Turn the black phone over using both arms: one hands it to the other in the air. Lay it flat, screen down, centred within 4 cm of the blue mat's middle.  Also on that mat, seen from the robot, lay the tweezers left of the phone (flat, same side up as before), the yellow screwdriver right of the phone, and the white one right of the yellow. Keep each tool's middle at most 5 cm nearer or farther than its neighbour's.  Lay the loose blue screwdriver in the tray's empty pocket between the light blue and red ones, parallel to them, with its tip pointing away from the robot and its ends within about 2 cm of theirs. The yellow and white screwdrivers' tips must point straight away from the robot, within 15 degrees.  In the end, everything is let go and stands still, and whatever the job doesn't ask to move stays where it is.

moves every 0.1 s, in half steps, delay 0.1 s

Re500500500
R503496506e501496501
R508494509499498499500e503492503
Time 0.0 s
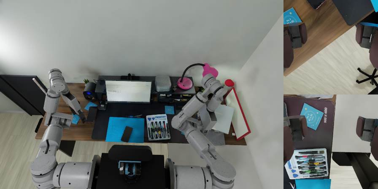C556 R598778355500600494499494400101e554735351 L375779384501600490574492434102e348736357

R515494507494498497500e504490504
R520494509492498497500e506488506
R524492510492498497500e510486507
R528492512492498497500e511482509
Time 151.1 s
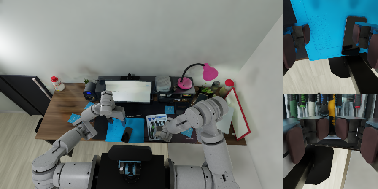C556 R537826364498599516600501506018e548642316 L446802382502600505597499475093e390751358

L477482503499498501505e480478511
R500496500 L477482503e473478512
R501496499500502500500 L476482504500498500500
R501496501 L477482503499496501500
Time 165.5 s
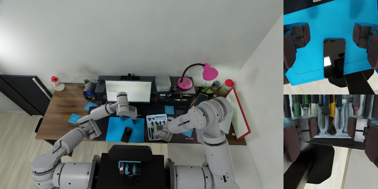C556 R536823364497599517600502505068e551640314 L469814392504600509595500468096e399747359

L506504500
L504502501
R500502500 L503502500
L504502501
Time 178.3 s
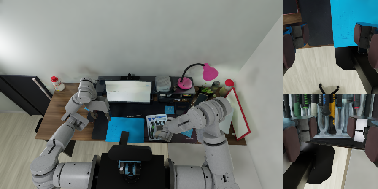C556 R536823363497599517600502506068e550640314 L419782384500600501599500484095e375737364

hold
hold
hold
hold
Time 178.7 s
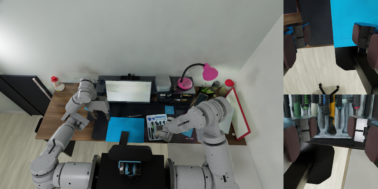C556 R536823363497599517600502506068e550640314 L419782384500600501599500484094e375737364

hold
hold
L500500500500500500505
hold
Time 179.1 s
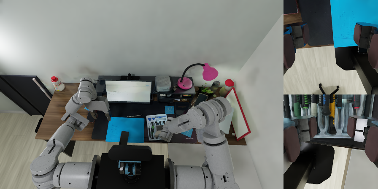C556 R536823363497599517600502506068e550640314 L419782384500600501599500484097e375737364

hold
L500500500500500500506
hold
hold
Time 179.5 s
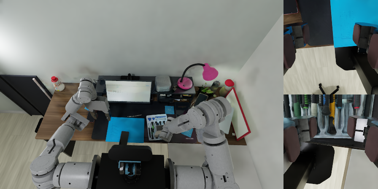C556 R536823363497599517600502506068e550640314 L419782384500600501599500484093e375737364

L500500500500500500506
hold
hold
L500500500500500500507
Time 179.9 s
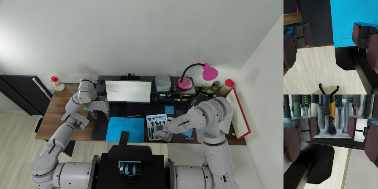C556 R536823363497599517600502506068e550640314 L419782384500600501599500484094e375737364

hold
hold
hold
hold
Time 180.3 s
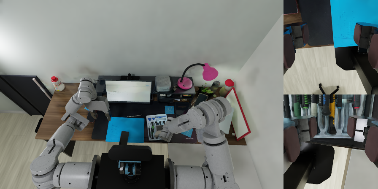C556 R536823363497599517600502506068e550640314 L419782384500600501599500484096e375737364

hold
hold
hold
hold
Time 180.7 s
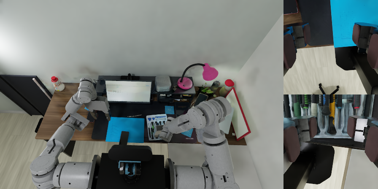C556 R536823363497599517600502506068e550640314 L419782384500600501599500484095e375737364

hold
hold
L500500500500500500505
hold
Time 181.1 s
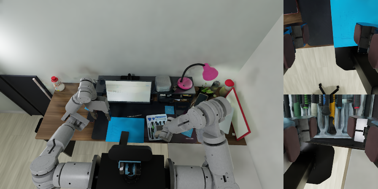C556 R536823363497599517600502506068e550640314 L419782384500600501599500484097e375737364

hold
L500500500500500500506
hold
hold
